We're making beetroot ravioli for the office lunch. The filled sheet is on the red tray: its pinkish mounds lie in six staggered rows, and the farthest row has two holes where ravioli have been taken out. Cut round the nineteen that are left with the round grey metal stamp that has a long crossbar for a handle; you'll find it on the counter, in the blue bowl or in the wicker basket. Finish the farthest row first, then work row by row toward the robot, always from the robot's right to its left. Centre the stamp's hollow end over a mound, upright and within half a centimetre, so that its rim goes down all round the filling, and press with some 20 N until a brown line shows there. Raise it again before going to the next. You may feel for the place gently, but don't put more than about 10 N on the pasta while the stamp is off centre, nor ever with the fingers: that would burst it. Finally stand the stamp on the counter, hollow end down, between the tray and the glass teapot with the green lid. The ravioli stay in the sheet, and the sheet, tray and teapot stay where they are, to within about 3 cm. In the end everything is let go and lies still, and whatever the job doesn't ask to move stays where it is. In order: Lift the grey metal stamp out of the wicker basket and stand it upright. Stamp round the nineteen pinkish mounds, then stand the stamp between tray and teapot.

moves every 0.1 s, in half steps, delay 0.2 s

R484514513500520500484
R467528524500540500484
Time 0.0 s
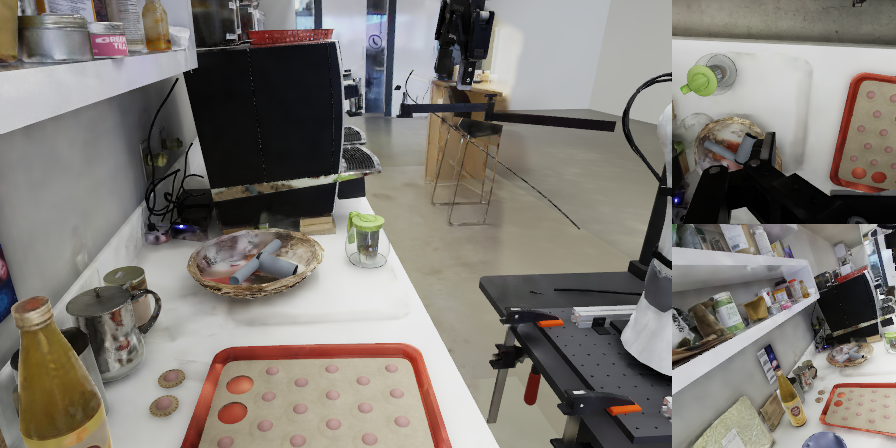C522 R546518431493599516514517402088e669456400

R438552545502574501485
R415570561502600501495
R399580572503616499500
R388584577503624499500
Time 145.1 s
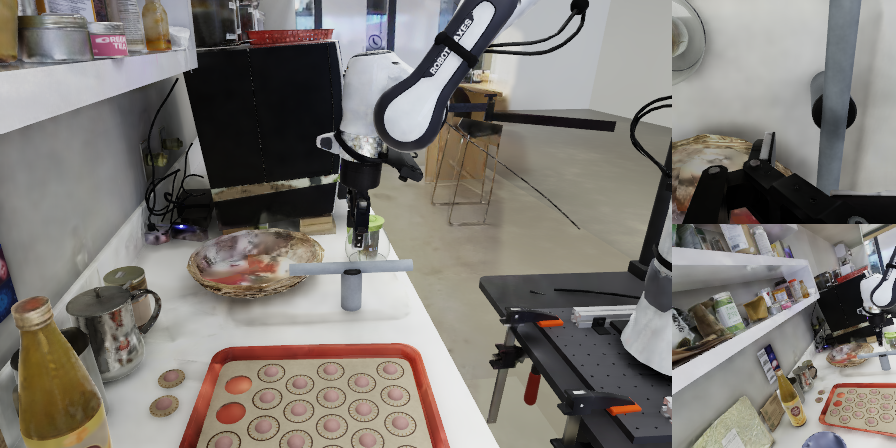C522 R511593454492600506509507401089e602457417

R496502502
R496504502
R496504502
R496504502
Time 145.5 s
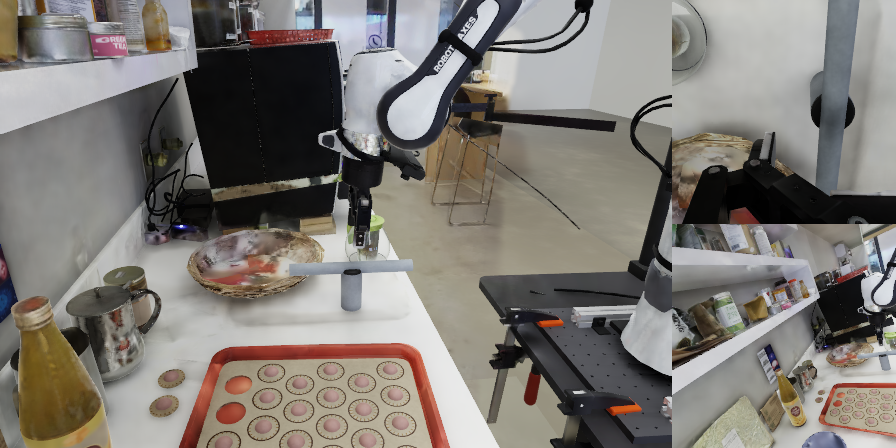C522 R511592454492599506509507401089e603457416

R497504501
R497504501
R497504501
R497504501
R497504501
R497504501
R497502501
hold
R496500502
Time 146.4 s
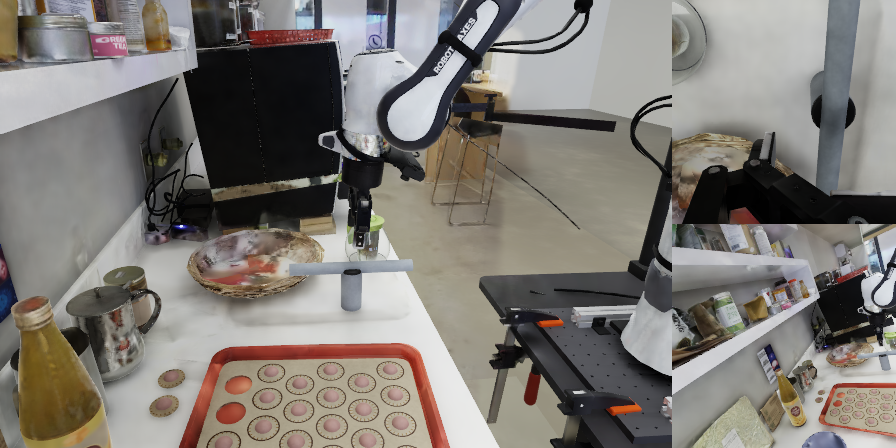C522 R511593454491599506509507401089e602457416

R496498502
R496498502
R496498502
hold
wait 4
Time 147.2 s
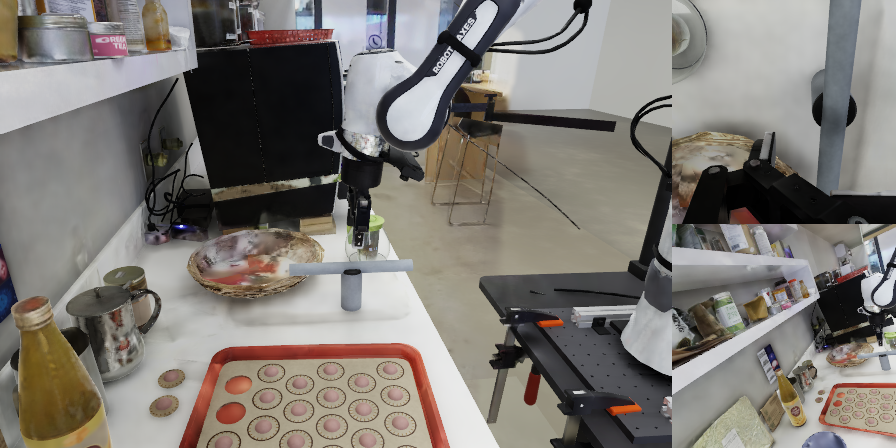C522 R511593455491599507509507401089e602457416

hold
hold
hold
hold
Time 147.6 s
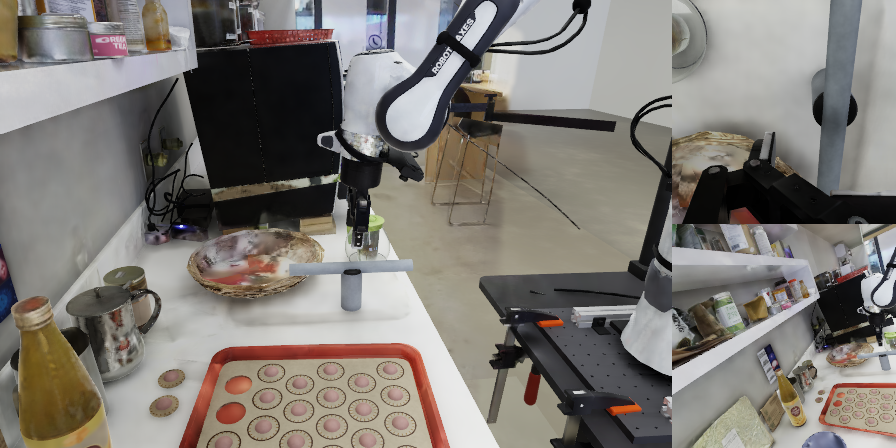C522 R511593455491599506509507401089e602457417

done
